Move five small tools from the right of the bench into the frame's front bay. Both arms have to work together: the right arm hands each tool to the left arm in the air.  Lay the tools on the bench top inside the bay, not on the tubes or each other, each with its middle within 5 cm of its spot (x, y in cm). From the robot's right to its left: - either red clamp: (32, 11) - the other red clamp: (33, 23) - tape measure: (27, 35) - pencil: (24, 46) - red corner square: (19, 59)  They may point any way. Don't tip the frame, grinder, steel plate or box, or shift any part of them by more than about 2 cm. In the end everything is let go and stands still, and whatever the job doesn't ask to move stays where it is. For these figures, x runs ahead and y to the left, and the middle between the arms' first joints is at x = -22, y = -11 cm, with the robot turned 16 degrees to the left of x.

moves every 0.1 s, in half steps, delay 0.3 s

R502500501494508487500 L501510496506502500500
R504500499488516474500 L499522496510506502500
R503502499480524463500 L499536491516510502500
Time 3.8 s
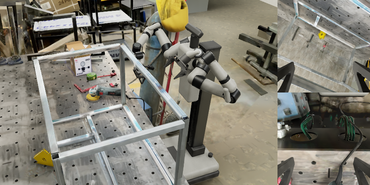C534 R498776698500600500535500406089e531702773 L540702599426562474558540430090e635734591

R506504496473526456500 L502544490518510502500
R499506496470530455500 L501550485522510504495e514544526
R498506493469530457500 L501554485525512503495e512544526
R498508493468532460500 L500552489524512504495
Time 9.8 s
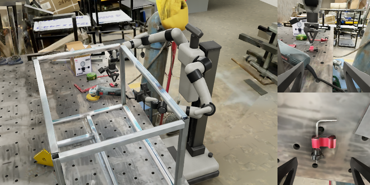C534 R444785717495600497450500587080e512714746 L493766655454496589589497546060e605763595

hold
hold
hold
R499530497501500504500
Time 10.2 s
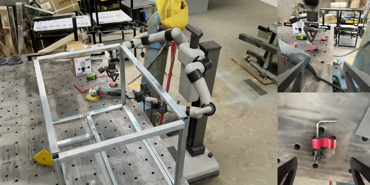C534 R443785717495600497451500587080e512715746 L493766655454496589589497546060e605763595

R498560495500500506500
R506574496
R508570501e498514487
R504550495e497502484
R499530496
R495508496501498503460
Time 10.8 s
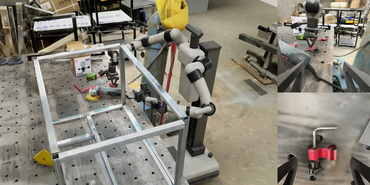C534 R443796716491600497451499587080e512718746 L493766655454496589589497546060e605763595

R501506496502498501460
R503504499500498500460
R503506499500500500460
R503506499500500500460
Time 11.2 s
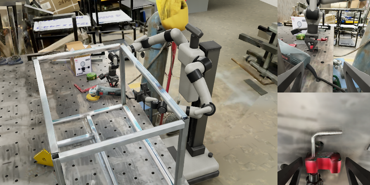C534 R442799716491600497451498587048e511718744 L493766655454496589589497546060e605763595

R503504497501498498460
R503504499
R502504501
R504502499
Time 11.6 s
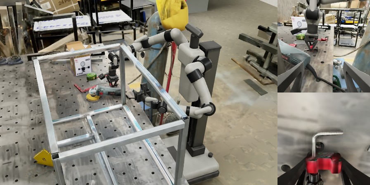C534 R442799716490599497451498587048e511718744 L493766655454496589589497546060e605763595

R503502499
hold
hold
hold
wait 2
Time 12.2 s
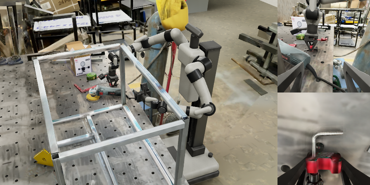C534 R442799716490599497450498587048e511718744 L493766655454496589589497546060e605763595

R502476501
R502452501
R500422489492494504490
R492398486484490509490
R501408475471484509490
R507428469464478510490e530448551
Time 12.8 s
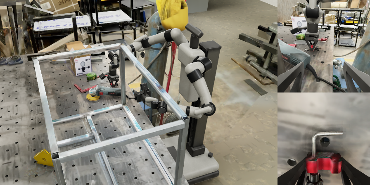C534 R444793714492600494448501585048e512715746 L493766655454496589589497546060e605763595

R509444465462474512490e533458550
R509446465462474512490
R506444460458474515490
R511450457458472515490
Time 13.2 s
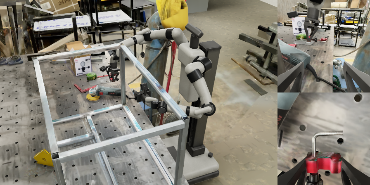C534 R447780706491595469435518574047e517707755 L493766655454496589589497546060e605763595

R519460460459472513490
R519460460459472513490
R521462459459472513490
R525464460459472513490
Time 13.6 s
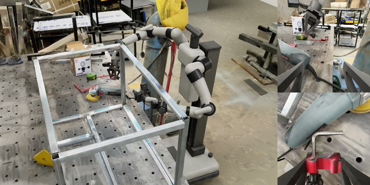C534 R450770695493580440420531551047e523703763 L493766655454496589589497546060e605763595

R531470460459472513490
R533472461459474513490
R539474459460472511490
R543474458459472513490
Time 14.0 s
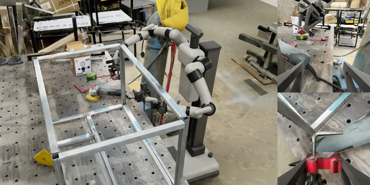C534 R456764686503558418409535522047e526705767 L493766655454496589589497546060e605763595

R547478458458472515490
R554482458457472512490e501554504
R558486457457472512490e500562500
R568490453457470514490
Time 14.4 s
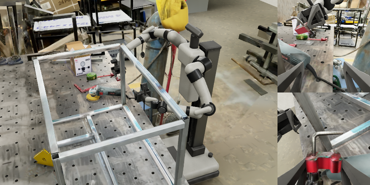C534 R465760678517533407405529493047e527711768 L493766655454496589589497546060e605763595

R574496450459470513490
R570492449460470515490
R554488452470480512490
R539490457478488507490
